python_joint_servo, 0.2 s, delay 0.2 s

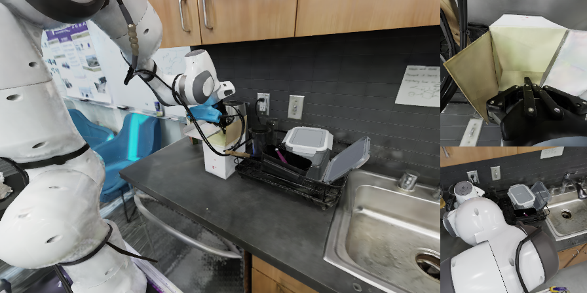R joints -37 -1 42 -135 -6 158 10, 594 50 168, 38 -1 -92, 1 100 -1, 1. Camera -64 -407 504, 71 53 -45, 57 -82 -7
arm.servo_j([-0.646, -0.010, 0.734, -2.359, -0.100, 2.756, 0.178])
arm.gripper.move(0.001)

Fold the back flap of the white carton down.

arm.servo_j([-0.647, -0.072, 0.735, -2.372, 0.020, 2.681, 0.103])
arm.gripper.move(0.000)
